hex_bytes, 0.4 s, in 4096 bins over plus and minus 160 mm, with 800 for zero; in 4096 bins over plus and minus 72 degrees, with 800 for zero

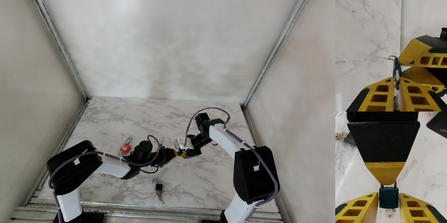R 85 709 374, -61 79 -6, -28 -14 95, 24. L 59 712 363, 90 29 32, 31 -95 -2, 4. Camera 825, 2 74 67, 100 -2 0

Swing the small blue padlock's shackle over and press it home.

7E77FC80D7FB7FB810FFF8137F782080280487DFFF
